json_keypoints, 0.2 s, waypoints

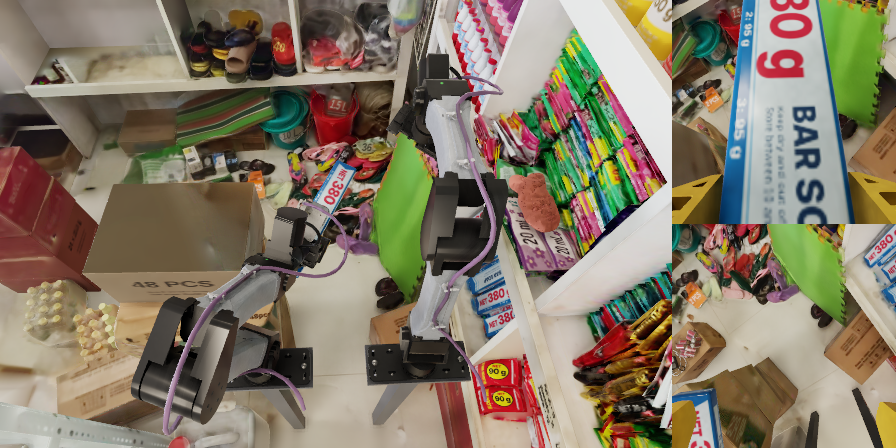R 430 -198 194, 42 -6 -90, -56 -80 -21, 92. L 282 60 69, 73 -24 -64, -45 -88 -18, 57. Camera -195 9 870, 53 -1 -85, -4 -100 -1
{"right": {"points": [379.5, -190.0, 302.4, 461.4, -152.5, 205.4, 399.2, -242.5, 182.5]}, "left": {"points": [194.4, 88.2, 145.5, 265.0, 25.9, 61.8, 299.2, 93.2, 75.7]}}

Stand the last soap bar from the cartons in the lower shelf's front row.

{"right": {"points": [382.2, -184.3, 325.3, 436.1, -116.6, 224.8, 387.3, -214.1, 196.2]}, "left": {"points": [205.7, 29.6, 149.1, 301.2, -12.3, 87.2, 313.7, 20.5, 94.8]}}
